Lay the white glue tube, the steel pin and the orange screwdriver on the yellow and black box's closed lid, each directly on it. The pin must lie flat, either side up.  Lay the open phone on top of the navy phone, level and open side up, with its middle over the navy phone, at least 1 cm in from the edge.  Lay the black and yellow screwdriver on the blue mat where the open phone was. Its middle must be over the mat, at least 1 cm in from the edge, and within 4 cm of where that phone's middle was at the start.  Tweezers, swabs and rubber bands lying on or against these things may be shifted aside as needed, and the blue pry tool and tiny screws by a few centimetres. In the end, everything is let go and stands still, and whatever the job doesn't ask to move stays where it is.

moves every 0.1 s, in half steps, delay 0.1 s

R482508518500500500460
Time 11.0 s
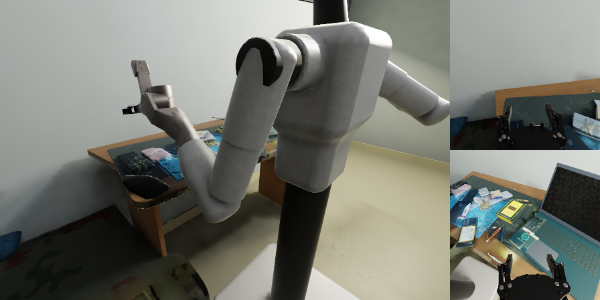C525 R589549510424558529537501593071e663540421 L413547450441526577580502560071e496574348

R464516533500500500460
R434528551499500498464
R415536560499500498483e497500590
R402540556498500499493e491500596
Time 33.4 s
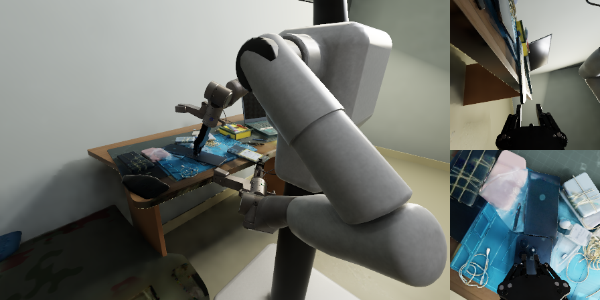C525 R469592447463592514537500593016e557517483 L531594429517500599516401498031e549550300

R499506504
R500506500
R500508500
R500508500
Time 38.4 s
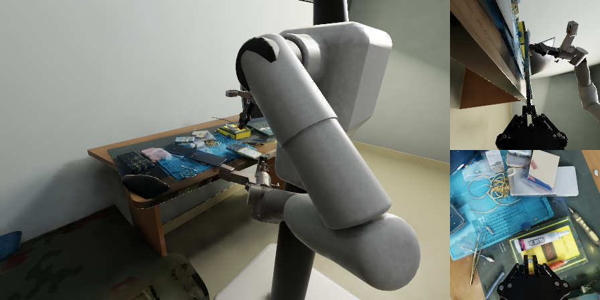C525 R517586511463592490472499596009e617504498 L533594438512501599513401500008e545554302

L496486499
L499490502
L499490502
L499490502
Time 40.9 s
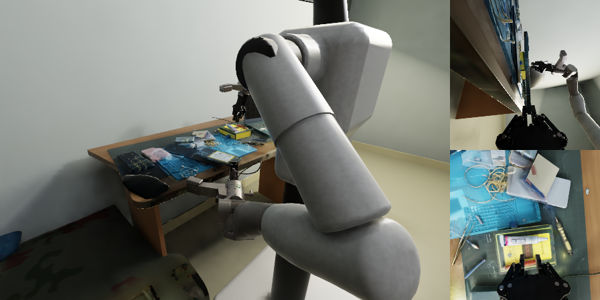C525 R510578522474596495447490584023e602498499 L506592423502497600505400497008e538551295

R445522575523462485500e386514488 L496516499
R443530569521462486500 L498508501
R445532568523462485500 L500504500
R457532552516478489500
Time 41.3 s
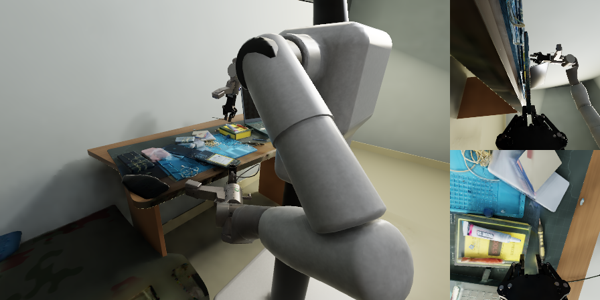C525 R500582538483598505425484564023e581499497 L505594423502497600505400497008e537552295

R467532537507492494500
R483522520
R493512504
hold
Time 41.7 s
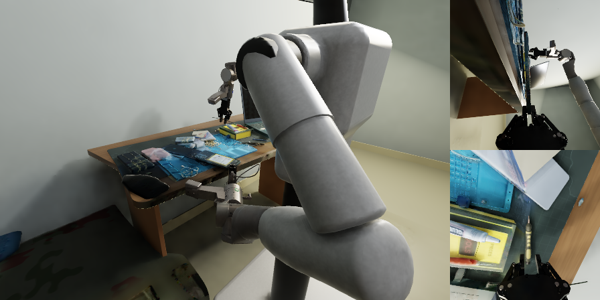C525 R495587544487599508420484558023e567505492 L505594423502497600505400497008e537552295

hold
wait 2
R496514499 L500500500500500500524
R494528500 L500500500500500500524
R494538500 L500502500500500500520
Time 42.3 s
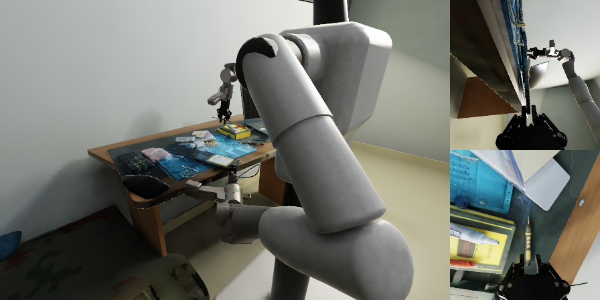C525 R494589544487599509420484558023e566506491 L505594423502497600505400497019e537552295

R494540500 L500502500499500498505
R496530499
R498522499
R498510501 L499502484
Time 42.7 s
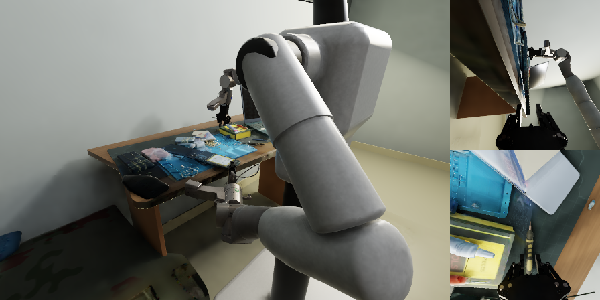C525 R493595544487599508420484557023e562511488 L505594423502497600505400497031e537551295

L499502467
R500500500500500500485 L499494446
R500500500500500500485 L498486436
R500500500500500500491 L499482432
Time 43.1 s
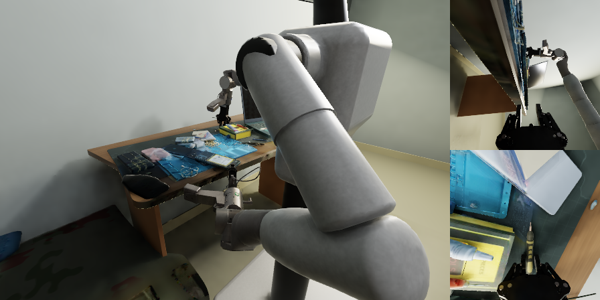C525 R493596544487599509420484558016e562512488 L505593416502497600504400497031e537547291

R500498500500500500494 L499482432
R500498500500500500494 L500490456
R500500500500500500494 L499498484
R501488502
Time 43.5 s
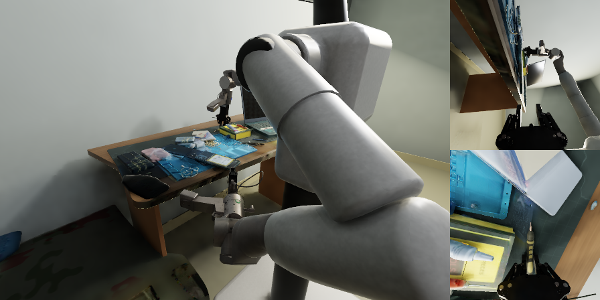C525 R493596544487599508420485557015e562511488 L505591405502498600504400498031e537539286

R501474502 L498496501
R502456501 L498496501
R504446499
R506440498
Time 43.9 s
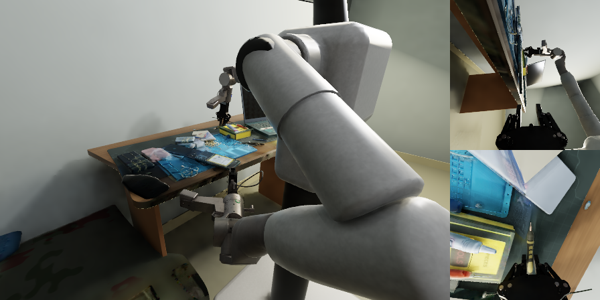C525 R493591544487599508420485557015e564508490 L505591405502497600504400497031e537539286

R506440498
R504462501
R501484502e507480502
Re502488499
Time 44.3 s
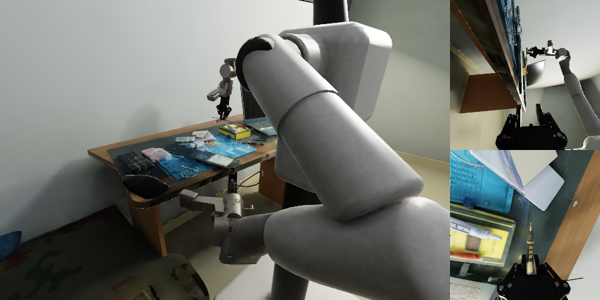C525 R494582543487599508420485558015e568502492 L504590405502497600504400497031e536539286

R501496504
hold
hold
hold
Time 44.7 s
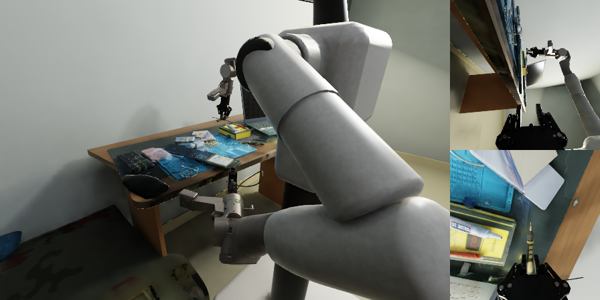C525 R494582543487599509420485558015e568501492 L504590405502497600504400497031e536538286

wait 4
R505492482500506500490
R510484464498510499490
R522474439496516499490
R529470423495520497490
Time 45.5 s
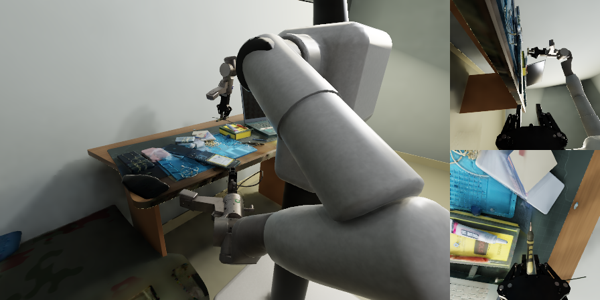C525 R495580538488599508423486562015e572497494 L504590405502497600504400497031e536538286

R532478403495520497490
R532488397495520497490
R536498389495518497490
R536500387495520497490
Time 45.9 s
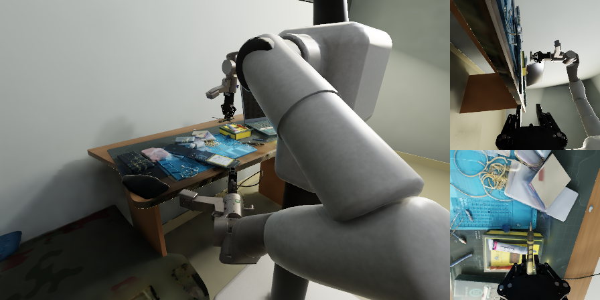C525 R502577519492599507434489574015e583491497 L504590405502497600504400497031e536538286

R537506385495520497490
R535512385495520497490
R535520385493520498490
R535526385493518496490
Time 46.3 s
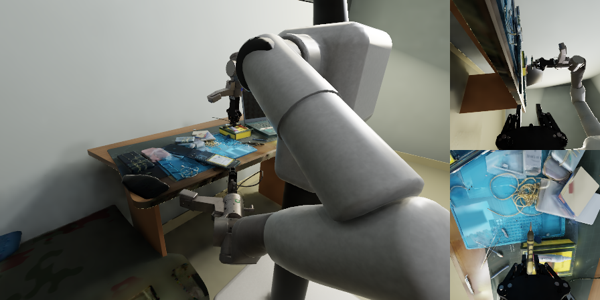C525 R509579496495600506446493584015e589491498 L504590405502497600504400497031e536538286

R538532387493520496490
R538534387493520496490
R540536395498522494490e469458486
R546544387498524492490e464480490
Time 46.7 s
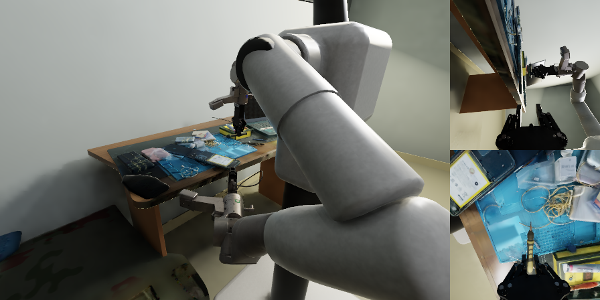C525 R513584477496600500457498590015e588493498 L504590405502497600504400497031e536538286

R542554409500518494490e464492490
R537560433500510494490
R523542470
R506524492e481484491
